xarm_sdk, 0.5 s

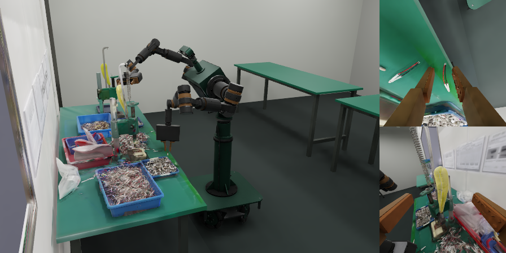R 701 117 401, 38 92 -7, 91 -39 -15, 72. L 492 274 17, 8 15 -98, -90 43 -1, 22. Base. Camera 955 2085 845, -30 -89 -34, -95 32 0
right.set_servo_cartesian([700.7, 117.1, 401.3, -116.1, -80.5, 3.4])
right.set_gripper_position(850)
left.set_servo_cartesian([491.9, 273.6, 17.4, -179.6, 9.9, -115.5])
left.set_gripper_position(264)
base.move(0.0, 0.0, 0.0)

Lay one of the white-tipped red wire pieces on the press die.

right.set_servo_cartesian([700.8, 117.1, 401.1, -116.5, -80.5, 3.8])
left.set_servo_cartesian([492.1, 273.8, 14.2, -179.6, 10.0, -115.6])
left.set_gripper_position(248)
base.move(0.0, 0.1, 0.0)
